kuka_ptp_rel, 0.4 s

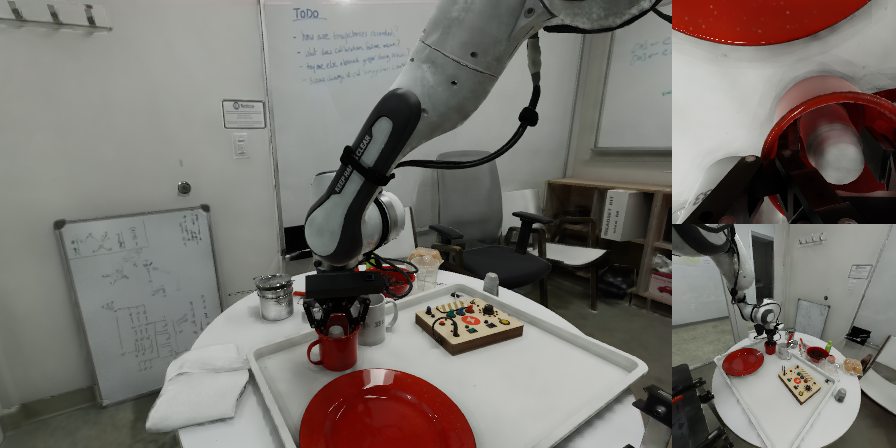R joints 18 63 0 -86 0 149 43, 644 213 57, 0 1 -100, 42 91 1, 45. Camera 122 488 450, 85 -46 -25, -48 -88 -4

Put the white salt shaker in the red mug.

PTP_REL {A1 0.04, A2 -0.89, A3 -0.02, A4 -0.60, A5 0.01, A6 -0.29, A7 0.02}
GRIP(44.6)
